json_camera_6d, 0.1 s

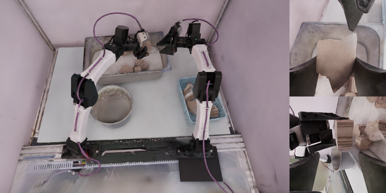R 86 -273 944, -95 -12 27, 25 19 95, 83. L 7 -273 975, 84 -18 51, 32 92 -21, 63. Camera 966, 1 -46 -89
{"right": {"position": [0.086, -0.273, 0.944], "rotation": [0.165, -0.975, 0.149, 0.249, 0.188, 0.950], "gripper": 0.083}, "left": {"position": [0.007, -0.273, 0.975], "rotation": [0.433, -0.341, -0.834, 0.324, 0.923, -0.209], "gripper": 0.063}}

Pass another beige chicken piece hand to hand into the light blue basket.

{"right": {"position": [0.086, -0.273, 0.944], "rotation": [0.165, -0.975, 0.149, 0.249, 0.188, 0.950], "gripper": 0.084}, "left": {"position": [0.004, -0.273, 0.972], "rotation": [0.434, -0.350, -0.830, 0.333, 0.919, -0.213], "gripper": 0.052}}
